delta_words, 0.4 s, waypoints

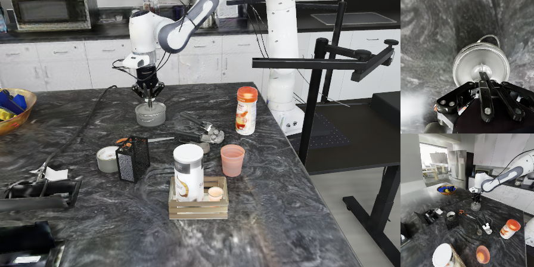R -202 602 1248, 3 100 -1, 98 -3 18, 3. Camera 685, 0 51 86, 100 1 0

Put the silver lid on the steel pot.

R left 1 down 4 away 4 tipleft 2 close 3
